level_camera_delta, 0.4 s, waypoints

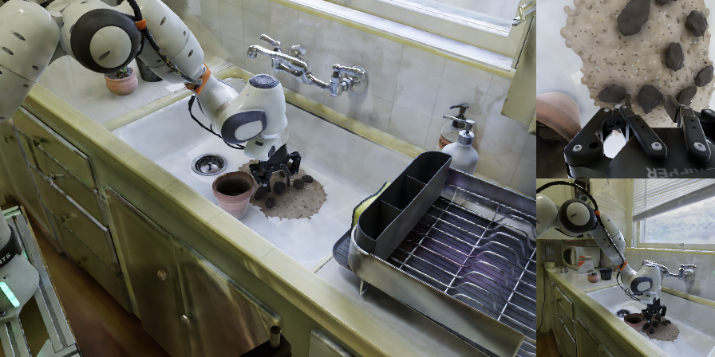R 26 875 1046, 11 99 10, 95 -13 27, 48. Camera 918, 0 63 78, 100 0 0

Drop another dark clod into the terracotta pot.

R505510504501500500499
